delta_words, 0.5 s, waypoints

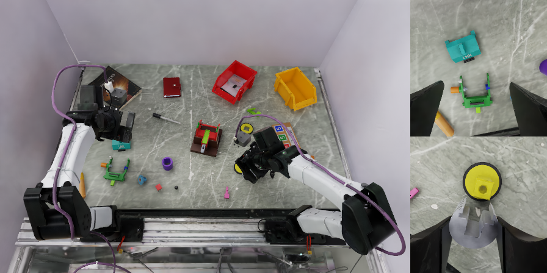R 193 902 405, -38 86 33, 66 0 76, 56. L -275 802 495, 14 82 55, 97 0 -25, 90. Camera 953, 3 85 52, 100 -3 0

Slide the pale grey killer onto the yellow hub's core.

R left 7 down 4 away 10 tipaway 0 close 41 L tipaway 0 open 1
